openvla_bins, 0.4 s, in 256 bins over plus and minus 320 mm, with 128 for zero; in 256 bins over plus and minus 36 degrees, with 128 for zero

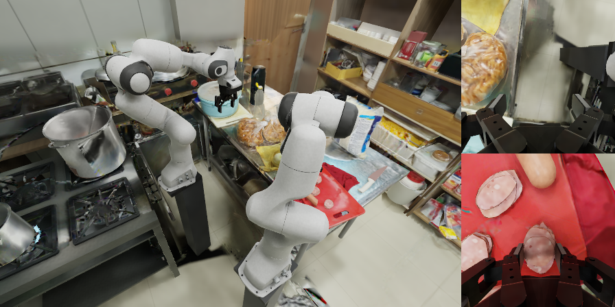R 397 137 1231, 0 74 68, -100 4 -4, 39. L -24 -254 1261, 0 75 67, -74 44 -50, 85. Camera 976, 0 -74 -67

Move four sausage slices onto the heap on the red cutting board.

128 128 128 127 128 129 172 128 128 128 128 128 128 255
